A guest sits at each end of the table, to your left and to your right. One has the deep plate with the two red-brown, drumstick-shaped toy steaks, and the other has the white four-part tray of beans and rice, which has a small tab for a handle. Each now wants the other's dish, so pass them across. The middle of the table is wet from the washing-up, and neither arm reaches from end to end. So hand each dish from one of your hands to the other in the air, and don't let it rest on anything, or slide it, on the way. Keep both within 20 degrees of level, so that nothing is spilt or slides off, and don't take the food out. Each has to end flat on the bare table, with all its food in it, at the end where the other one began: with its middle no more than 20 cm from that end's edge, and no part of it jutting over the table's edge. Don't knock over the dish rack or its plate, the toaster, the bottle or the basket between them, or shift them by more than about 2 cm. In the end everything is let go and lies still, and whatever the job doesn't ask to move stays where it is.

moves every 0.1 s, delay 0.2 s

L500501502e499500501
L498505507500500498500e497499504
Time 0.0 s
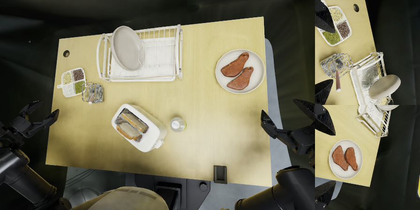C576 R563654268474557578595499532093e522649169 L343655275535557574591499458093e364645165

L497510514500499496500e494499508
L495515520499499495500e491498512
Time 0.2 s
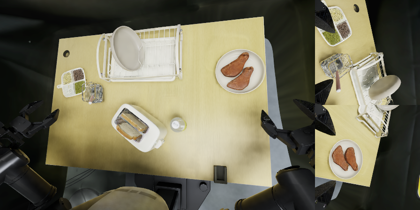C576 R563654268474557578595499532092e522649169 L343655276535557574591499458093e364645165

L494519525499498494500e489497515
L491522529499497492500e487496518
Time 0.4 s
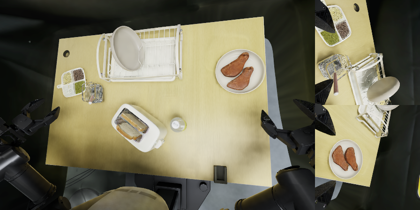C576 R563654268474557578595499532092e522649169 L342658279536556575591496459093e363645167

L489526530498496491500e485495520
L485529532497494491500e484493522
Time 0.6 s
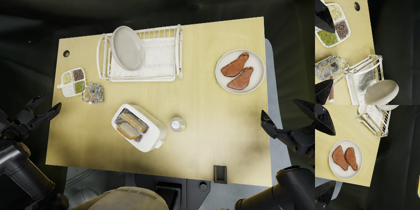C576 R563654268474557578595499532092e522649169 L341662285537554575592491461093e360644170

L483530532496493491500e483491523
L479531530496491490500e482490523
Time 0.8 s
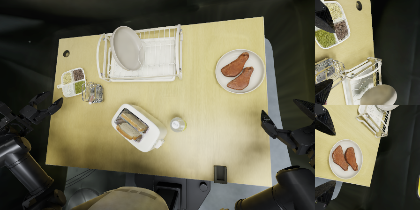C576 R563654268474557578595499532092e522649169 L338667291538553576592485464093e357643174

L474531527495489491500e483488523
L470533522494488491500e483487522
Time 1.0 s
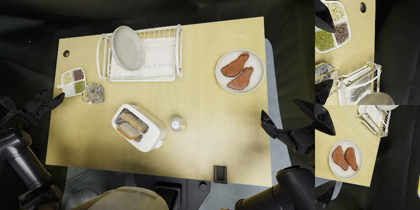C576 R563654268474557578595499532092e522649169 L335673298537552577593477470093e354642178

L467531519494487492500e483486522
L463531513493485493500e484486520
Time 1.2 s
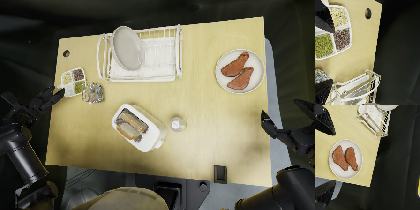C576 R563654268474557578595499532092e522649169 L329680303534552578593470479093e350639183

L462528508493485493500e486485518
L461526503493485494500e487486516
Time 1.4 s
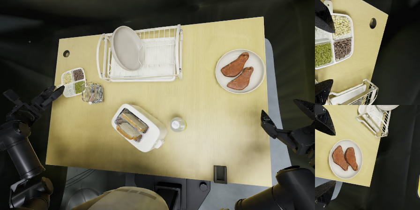C576 R563654268474557578595499532092e522649169 L322686307529553579593464490093e347636187

L462523499494485495500e488486513
L467519496494487496500e490488511
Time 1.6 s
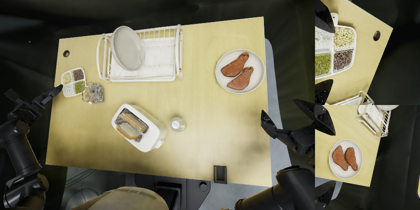C576 R563654268474557578595499532092e522649169 L314692308523556580591459502093e344634190

L472516494495490497500e492490509
L479510496497492498500e494492507
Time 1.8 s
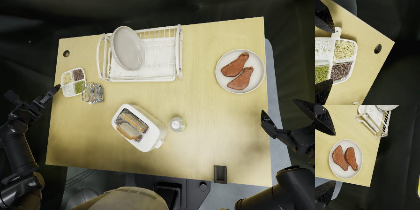C576 R563654268474557578595499532092e522649169 L307696308517558579589456514093e342631193

L486506497497495499500e496495504
L495502499e498497503
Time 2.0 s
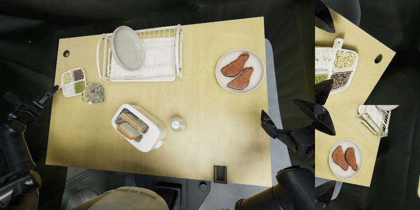C576 R563654268474557578595499532092e522649169 L302699307513560579586454521093e341629194

L498499500
hold
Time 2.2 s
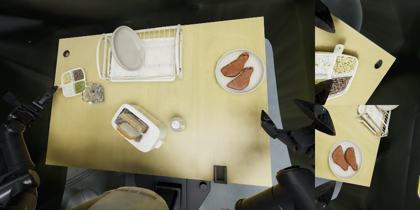C576 R563654268474557578595499532092e522649169 L299700306511562578586454524093e340628195

hold
hold
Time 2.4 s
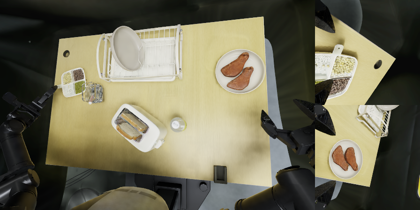C576 R563654268474557578595499532092e522649169 L299700306511562578585454525093e340628195

L502504498500500500460
L504509496500500500460
L506511495500500500460
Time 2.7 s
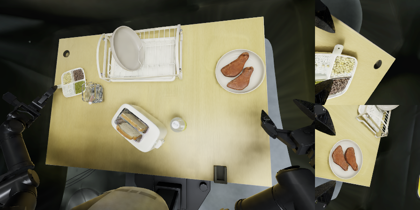C576 R563654268474557578595499532092e522649169 L299700306511562578586454525090e340628195

L507511494500500500460
L506510497500500500466
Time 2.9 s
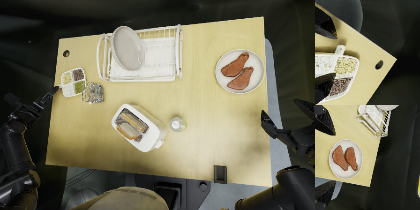C576 R563654268474557578595499532092e522649169 L300702305511562578586454525063e340629194

L505511500500500500476
L505511501500500500488
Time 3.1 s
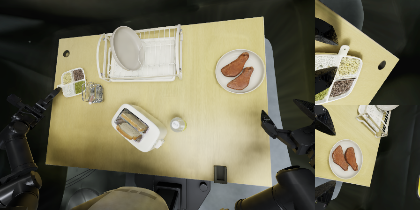C576 R563654268474557578595499532092e522649169 L301704304511562578586454525039e341630194

L507511502
L506510502
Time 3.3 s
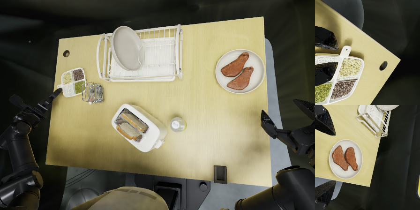C576 R563654268474557578595499532092e522649169 L302706304510562578586455525023e342631194

L506510502
L504507501
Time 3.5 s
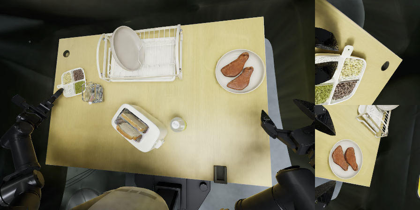C576 R563654268474557578595499532092e522649169 L303708304510562578586455525021e343631194

L503503501500501500479
L501500501500500500479
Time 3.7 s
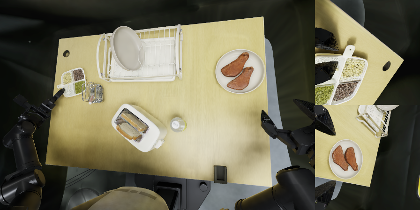C576 R563654268474557578595499532092e522649169 L304710305510562578586455525021e343631195

L500500501500500500487
L500499501501500500495
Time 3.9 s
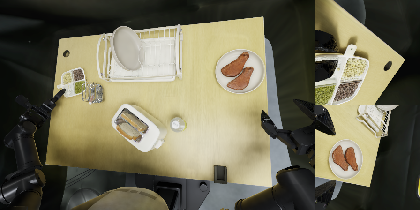C576 R563654268474557578595499532092e522649169 L304710305511562578586455524010e343632195

L501499501501500500495
L501499501500500500495
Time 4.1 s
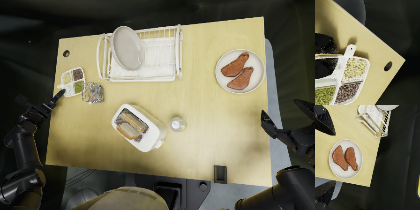C576 R563654268474557578595499532092e522649169 L304710305511562578586455525006e344632195

L500493501
L500487501
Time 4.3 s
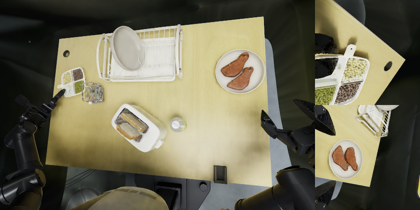C576 R563654268474557578595499532092e522649169 L304710305511562578586455524006e344632195

L498477501
L497471502
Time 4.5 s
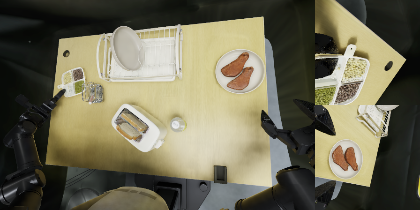C576 R563654268474557578595499532092e522649169 L305710304511563577585454525006e343632195

L497479502
L498491502
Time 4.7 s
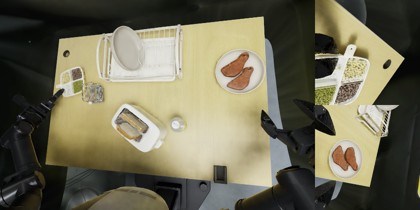C576 R563654268474557578595499532092e522649169 L305706304511563577585454525006e343632193

hold
hold
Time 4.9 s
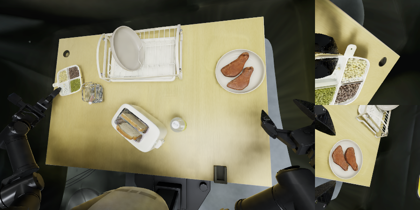C576 R563654268474557578595499532092e522649169 L305702305511562577586455525006e342631192

hold
R495496505501497498500e503499500
R479484517504487492500e513497501
R454471530507474485500e525493502
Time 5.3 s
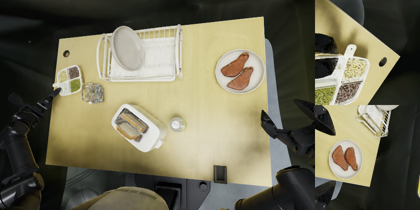C576 R563654269474557578594499533092e522649169 L305702305511562577586455525006e342631192

R427465534509463479500e535489503
R401467526511454477500e542484504
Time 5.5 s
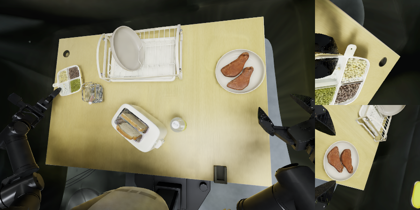C576 R557649273468556576589490544092e526648169 L305702305511562577586455525006e342631192

R382478507511447478500e546479504
R374493479510444482500e546475504
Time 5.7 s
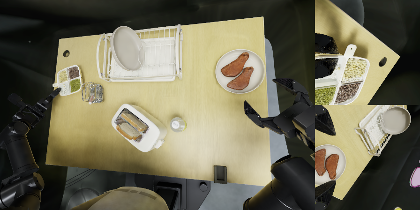C576 R540641280456556570570473566092e533645170 L305702305511562577586455525006e342632192

R377507451507445487500e544472503
R393516427503448491500e541470503
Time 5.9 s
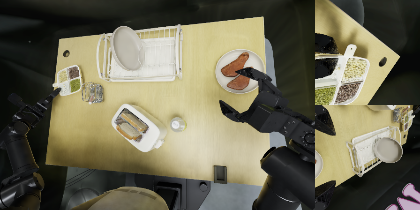C576 R515637280440558555535457584092e543641171 L305702305511562578586455525006e342632192

R415519414499453496500e535470504
R439517416496462500500e528473503
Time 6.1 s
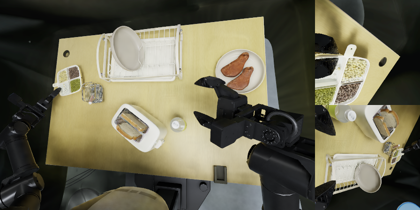C576 R491638268428562532497451587092e552635172 L305702305511562578586455525006e342632192

R462513430495472501500e521479502
R481507455496483501500e512487501
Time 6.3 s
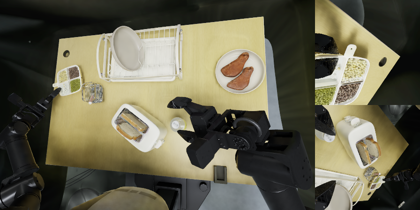C576 R475641251423563507469452582092e558629172 L304702305511562578586455525006e342632192

R493503482498494501500e505495500
R498501496
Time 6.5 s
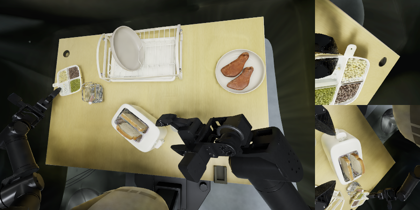C576 R468643238422562492455454577092e562626173 L304702305511562578586455525006e342632192

hold
hold
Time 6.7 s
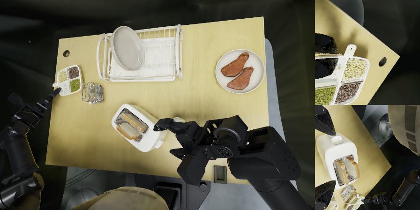C576 R467644235422562489453455576092e563625173 L304702305511562578586455525006e342632192

hold
hold
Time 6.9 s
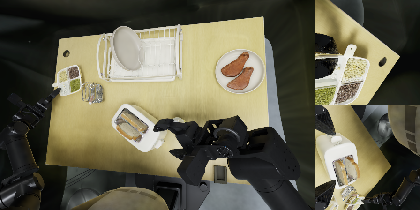C576 R467644235422562489453455576092e563625173 L304702305511562578586455525006e342631192

L497493500e498498498
L492474503502500501495e491493493
L489448506504500502495e483487488
L494428507504503503495e477480485
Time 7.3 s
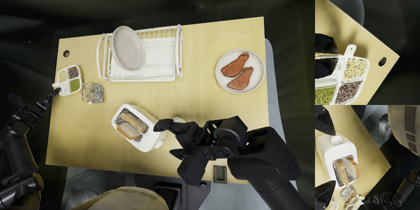C576 R467644235422562489453455576092e563625173 L304700305511562578585454525006e341631191

L507418505503507504495e474474485
L523417502502511506495e474470485
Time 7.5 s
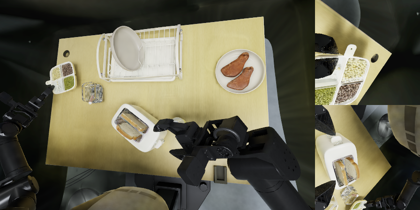C576 R467644235422562489453455576092e563625173 L303688306511560579586454523006e338628188

L538427496500514507495e476469487
L545443491498515507495e480471491
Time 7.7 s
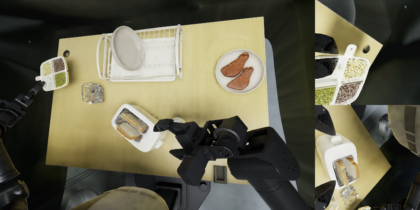C576 R467644235422562489453455576092e563625173 L306671307514558580588455517006e332622185

L542461488497513506495e486477495
L527478491497508504495e491485497
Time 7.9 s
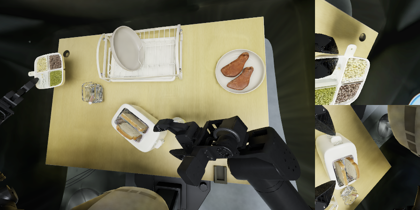C576 R467644235422562489453455576092e563625173 L314656307520559578591459508006e328617183

L510492496498503502495e496493500
hold
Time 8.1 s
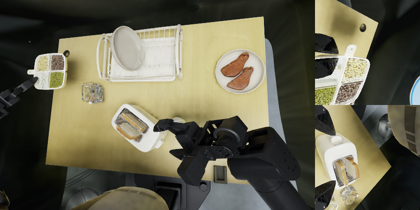C576 R467644235422562489453455576092e563625173 L323649305524561575593462501006e325612182

hold
hold
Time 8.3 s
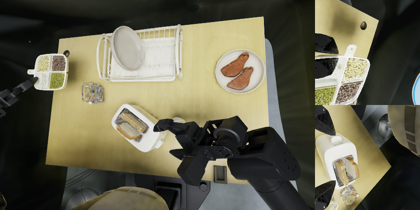C576 R467644235422562489453455576092e563625173 L324648304524563574593463500006e325611182

hold
L505501501500501500495e500500500
L519501504500504500495e501501503
L541499507501509499495e502503508
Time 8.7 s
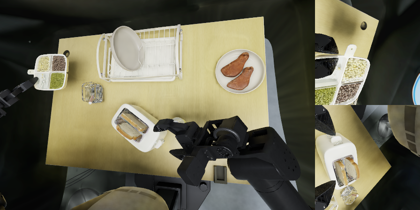C576 R467644235422562489453455576092e563625173 L324648304525563574593463500006e325611182

L562497509501513498495e503504513
L580497508500516498495e505504517
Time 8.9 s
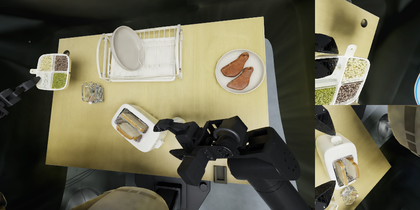C576 R467644235422562489453455576092e563625173 L329648305527563573593463497006e325611183

L592497503500518498495e506504520
L602496496500521498495e506503522
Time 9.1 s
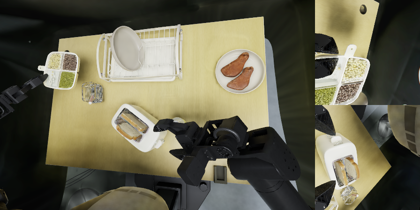C576 R467644235422562489453455576092e563625173 L342647307535562570592462488006e325612186

L607495487500523498495e507502524
L608494477500524499495e507501525
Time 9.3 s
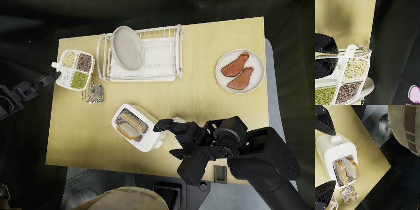C576 R467644235422562489453455576092e563625173 L362647307545561565589461476006e326612190

L604494466500525500495e508499525
L597495457499525500495e508498525
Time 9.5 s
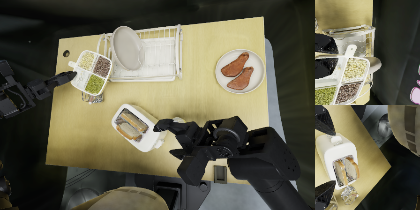C576 R467644235422562489453455576092e563625173 L383645304556561557583460462006e328613195

L586497450498523501495e507496524
L574500446498522502495e507495522
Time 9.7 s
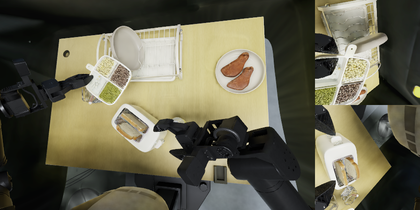C576 R467644235422562489453455576092e563625173 L404644297565561546575459448006e329612200

L562502445498521502495e506494519
L548503449498518503495e505494517
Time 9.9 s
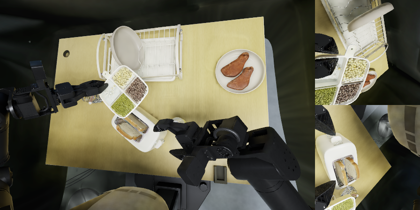C576 R467644235422562489453455576092e563625173 L420643287571562534566459437006e330611204

L535503456499514503495e504495513
L524503467499510502495e503497509
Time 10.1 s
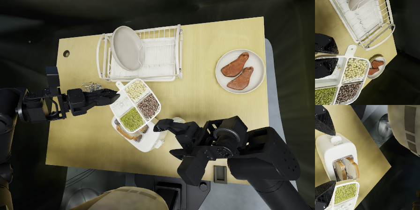C576 R467644235422562489453455576092e563625173 L432644276574563523558459429006e331610208

L514502479499506501495e502498505
L506501492e501500502
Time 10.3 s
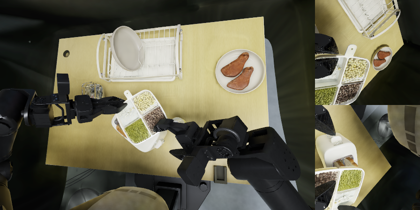C576 R467644235422562489453455576092e563625173 L438644268574565516552460425006e332609211

L503500498
hold
